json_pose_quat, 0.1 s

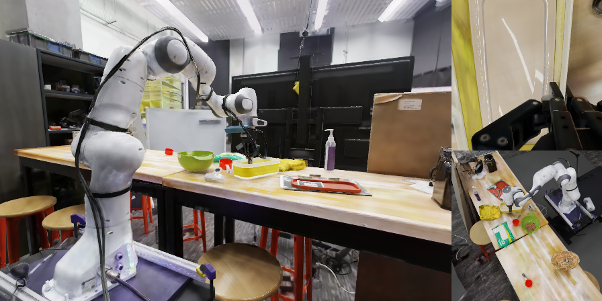R 608 -192 46, -3 -6 -100, 46 88 -7, 6. Camera -387 -553 239, 89 44 -13, 44 -90 1
{"arm": {"position": [0.608, -0.192, 0.046], "rotation": [0.008, -0.239, -0.970, 0.035], "gripper": 0.006}}

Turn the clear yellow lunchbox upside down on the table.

{"arm": {"position": [0.599, -0.189, 0.050], "rotation": [0.011, -0.228, -0.973, 0.033], "gripper": 0.000}}
